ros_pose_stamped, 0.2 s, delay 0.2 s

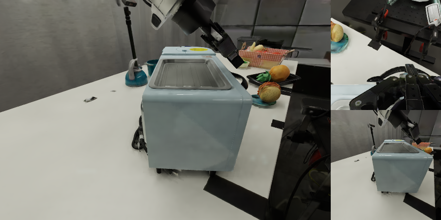R 428 62 225, -67 -27 -69, -38 93 0, 0. Camera 403 455 317, 40 -76 -51, -89 -45 -3
pose: {position: {x: 0.4278, y: 0.0625, z: 0.2252}, orientation: {x: 0.178, y: -0.901, z: 0.074, w: 0.388}}
gripper: {position: 0.0001}

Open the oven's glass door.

pose: {position: {x: 0.4162, y: 0.0550, z: 0.1947}, orientation: {x: 0.179, y: -0.903, z: 0.075, w: 0.383}}
gripper: {position: 0.0000}
